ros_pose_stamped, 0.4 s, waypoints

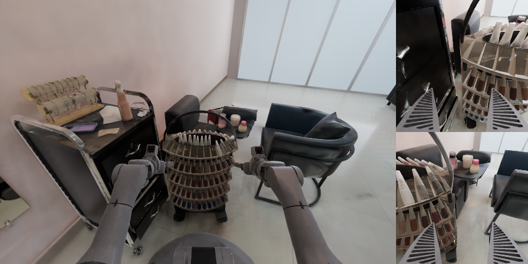R 520 -239 689, 77 -2 -64, 0 -100 3, 119. L 516 231 690, 77 2 -64, 1 -100 -1, 119. Base. Camera -115 23 1314, 83 1 -55, 1 -100 1
right_pose: {position: {x: 0.5196, y: -0.2392, z: 0.6891}, orientation: {x: 0.904, y: 0.007, z: 0.427, w: 0.013}}
right_gripper: {position: 0.1188}
left_pose: {position: {x: 0.5162, y: 0.2313, z: 0.6900}, orientation: {x: -0.905, y: -0.001, z: -0.426, w: 0.008}}
left_gripper: {position: 0.1191}
base: {forward: 0.0000, left: 0.0000, turn_left: 0.000}

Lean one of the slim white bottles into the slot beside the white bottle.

right_pose: {position: {x: 0.5195, y: -0.2392, z: 0.6889}, orientation: {x: 0.904, y: 0.007, z: 0.427, w: 0.013}}
left_pose: {position: {x: 0.5162, y: 0.2313, z: 0.6898}, orientation: {x: -0.905, y: -0.001, z: -0.426, w: 0.008}}
base: {forward: 0.0061, left: 0.0004, turn_left: 0.001}
